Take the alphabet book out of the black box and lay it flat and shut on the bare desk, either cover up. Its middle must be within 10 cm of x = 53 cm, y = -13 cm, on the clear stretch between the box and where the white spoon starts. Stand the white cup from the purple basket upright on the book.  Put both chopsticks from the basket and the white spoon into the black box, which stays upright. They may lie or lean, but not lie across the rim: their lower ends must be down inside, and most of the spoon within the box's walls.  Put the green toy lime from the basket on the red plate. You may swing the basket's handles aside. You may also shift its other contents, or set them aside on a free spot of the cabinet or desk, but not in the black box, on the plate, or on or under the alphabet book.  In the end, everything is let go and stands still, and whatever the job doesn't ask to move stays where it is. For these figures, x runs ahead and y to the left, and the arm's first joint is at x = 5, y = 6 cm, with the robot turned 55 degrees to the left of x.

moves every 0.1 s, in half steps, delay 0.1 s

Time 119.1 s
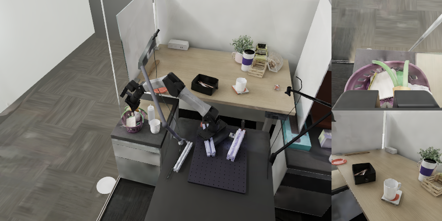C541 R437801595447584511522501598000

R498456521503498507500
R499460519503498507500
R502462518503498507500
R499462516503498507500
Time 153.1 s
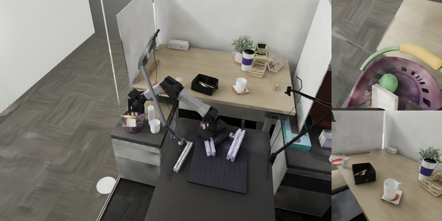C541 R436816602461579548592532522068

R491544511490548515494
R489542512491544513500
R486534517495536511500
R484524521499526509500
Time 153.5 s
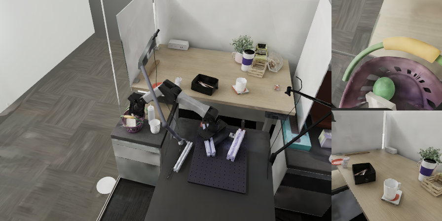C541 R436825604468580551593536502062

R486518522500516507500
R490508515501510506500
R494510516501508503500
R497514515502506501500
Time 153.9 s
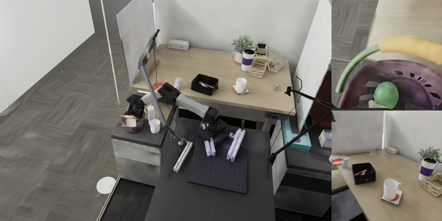C541 R433827605468579552592539498062

R497516515502506501500
R501512513500506500500
R503510514
R503512517
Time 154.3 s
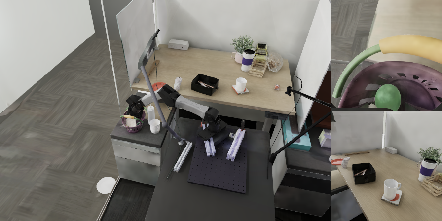C541 R432829606468579553592539498062

R502516518
R504516519
R506510516
R507508514
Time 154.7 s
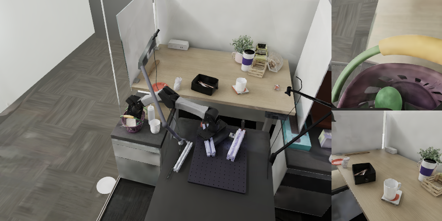C541 R431830607468579553592539498062

R509510511
R509510511
R509510511
R509510511
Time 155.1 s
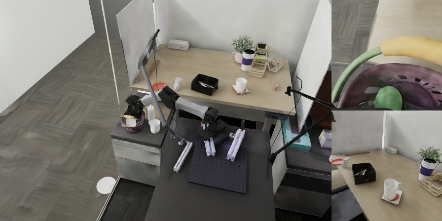C541 R431830608467578553592539498062

R511508509
R512508508
R507506504
hold
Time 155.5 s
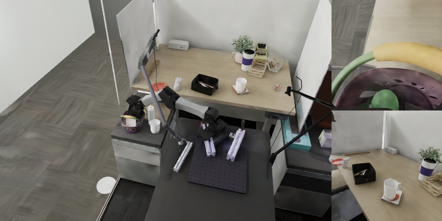C541 R432832610469579553592539496062

R497500493
R497500493
R497500493
R499500494
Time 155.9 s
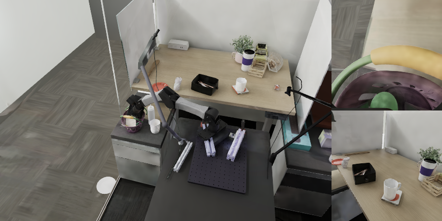C541 R432832610469578554592539495062

R501500496
hold
hold
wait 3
R498496499
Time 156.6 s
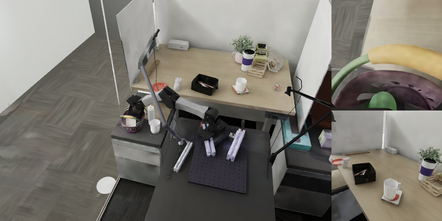C541 R433832610470579554592539495062

R498496499
R498496499
R498496499
R498496499
R498496499500500500460
R498496499500500500460
R497494498500498500460
R498494499500498500460
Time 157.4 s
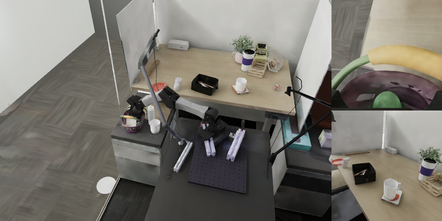C541 R433832610470579554592539495044

R498496499500498500460
R498496499500498500460
R492478502501498503490
R487460506504500505490
R490444508504500505490
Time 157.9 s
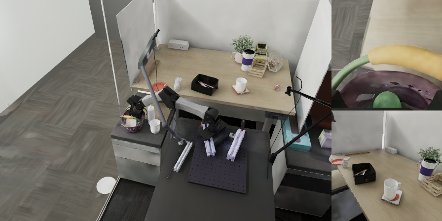C541 R433832610470579554592538495044

R492428512504498505490
R490410515504498508490
R488398521506498509490
R486388524505500511490
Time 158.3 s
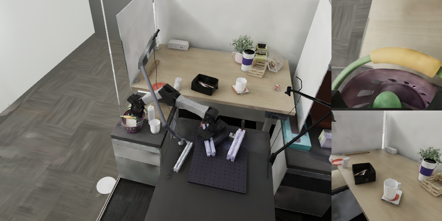C541 R435827609471580553593537495044

R486384524505500511490
R501378527509502504490
R518378531513504499490
R547376541518506491490
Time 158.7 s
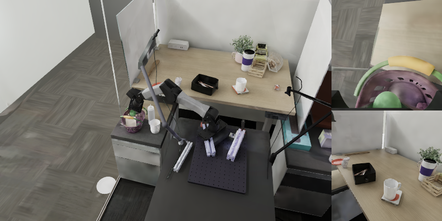C541 R436813609471579554593537496044

R568374553525510483490
R583374563532514478490
R591372570535516476490
R585368571535516476490
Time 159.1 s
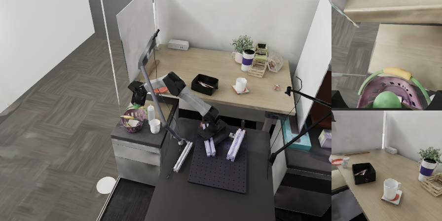C541 R446797613481576563596527496044

R578364571537516474490
R557356574535516476490
R540350577534516477490
R514376569530512491490
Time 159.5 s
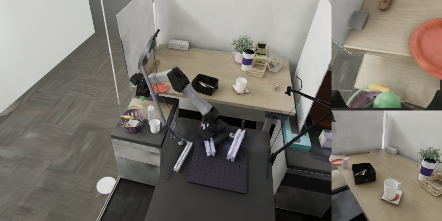C541 R457780618498570571599509494044

R499412559525508502490
R508464534514506500490
R508478527509504501490
R507478526506504502490
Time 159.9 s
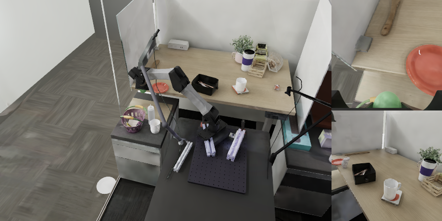C541 R456772623499564577599510493044

R506480523506504502490
R506482521506504502490
R499482516505502503490
R494484508
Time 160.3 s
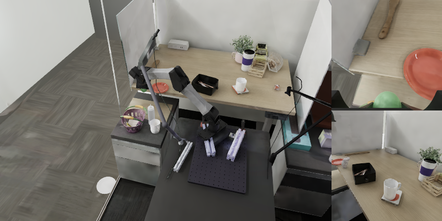C541 R458771625501562578599509491044

R492486504
R494492501
R496494499
R497498501
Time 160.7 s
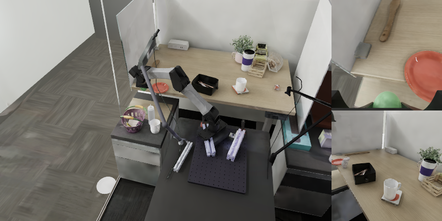C541 R457770626500561579599511492044

hold
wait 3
R528496490
R557492480
R588492469496500495490
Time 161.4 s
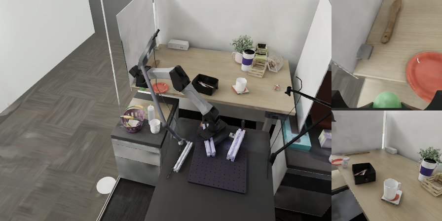C541 R459769625499560580599513492044

R570490477496500495490
R571492487496498495490
R578500492494498494490
R596506489491496489490
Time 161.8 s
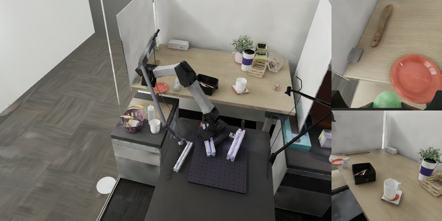C541 R470765624500560580599513491044

R572506493491496492490
R554504517491496492490
R539506538491494489490
R542508557488494485490
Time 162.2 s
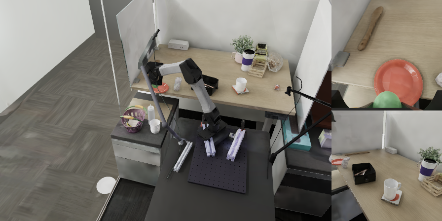C541 R480764627502561579599509490044

R528506548491494489490
R517526547491494489490
R510552535486492486490
R507564533486492486490
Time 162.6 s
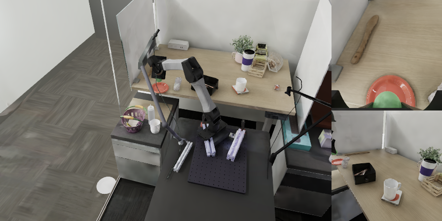C541 R484759638504561579599507490044

R509560526487492487490
R509558516488494489490
R503556507491496492490
R498558499490496493490
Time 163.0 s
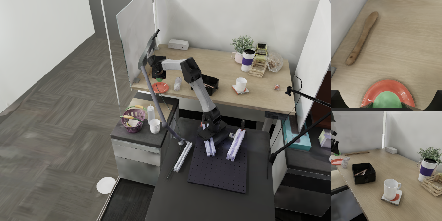C541 R486763642505563578600503492044

R498556496492496494490
R499556494492496494490
R502558494492498494490
R504568491490498493490
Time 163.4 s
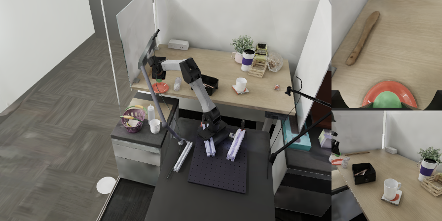C541 R485764643504562578600504492044

R505574489488498492490
R509574487487498491490
R511572483487498491490
R511566483487498491490
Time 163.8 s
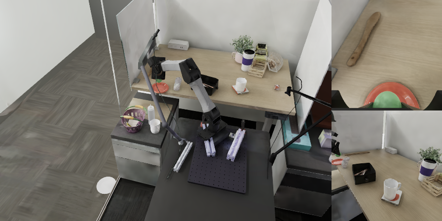C541 R484765644503562579600505492044

R511566483487498491490
R512566482487498491490
R512566482487498491490
R511560483488498492490
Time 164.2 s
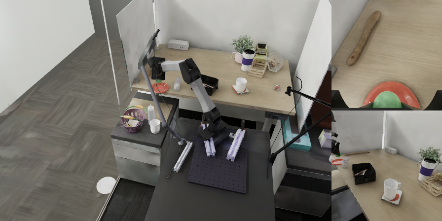C541 R485768643504563577600503493044

R507540490492498494490
R502514497
R501494503
R501490503
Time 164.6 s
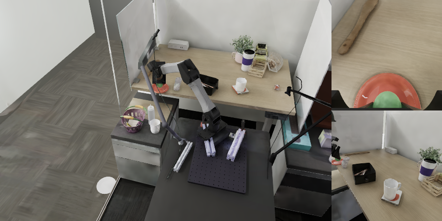C541 R486774641505566575600500494044

R501490503
R499492502
R499492502
R499492502
R499492502
R499492502
R499492502
R499492502
R499492502
R499492502
R499492502
R499492502
R499494502
R499494502
R499494502502502501521
R500494500502502501521
R499494502502502501521
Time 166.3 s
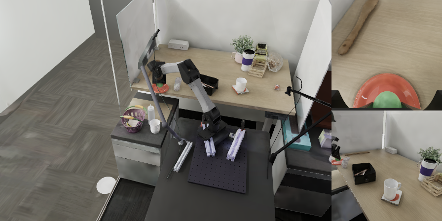C541 R486774641505566575600500494062

R500494500
R500494500
R500494500
R500494500
R500494500
R500494500
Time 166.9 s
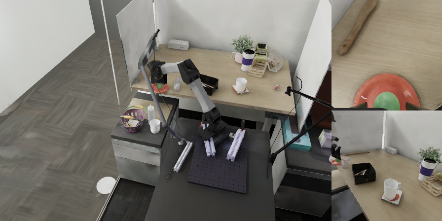C541 R486774642505566575600500493066

R497494501
R497496501
R497496501
R497496501
R498496499
R498496499
hold
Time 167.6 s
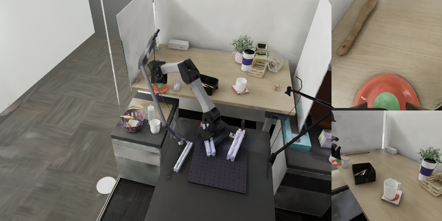C541 R486773642505566575600500493066

hold
hold
hold
R496488485
R491474470
